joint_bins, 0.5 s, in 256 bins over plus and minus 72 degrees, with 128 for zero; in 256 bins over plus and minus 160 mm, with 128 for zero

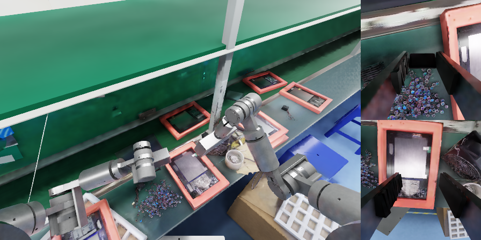R joints 139 -88 -112 -87 16 121 3, 500 -121 185, 21 16 -96, 61 -79 0, 49. L joints 52 91 -29 -84 -18 105 -97, 468 116 71, 24 -3 -97, 34 -93 12, 35. Torso joints 64. Base. Camera 61 0 842, 69 0 -72, 0 -100 1

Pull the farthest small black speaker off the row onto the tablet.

146 145 139 139 137 151 112 116 129 134 160 139 157 106 138 0 128 128 128 128
